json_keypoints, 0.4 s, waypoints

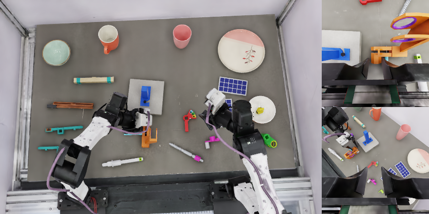R 285 -182 248, 62 61 -50, 70 -71 0, 43. L 292 66 28, -3 -70 -71, -100 6 -2, 40. Camera -14 -11 1441, 26 -1 -97, -5 -100 0
{"right": {"points": [211.0, -255.1, 308.7, 262.8, -160.0, 248.2, 307.2, -204.9, 248.5]}, "left": {"points": [295.7, 150.6, 113.2, 262.5, 68.3, 27.1, 321.9, 64.5, 28.4]}}

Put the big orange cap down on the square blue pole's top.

{"right": {"points": [210.9, -254.9, 308.4, 262.2, -159.4, 247.9, 307.1, -204.6, 248.1]}, "left": {"points": [293.6, 150.8, 110.4, 260.0, 69.0, 24.1, 318.8, 65.0, 25.1]}}
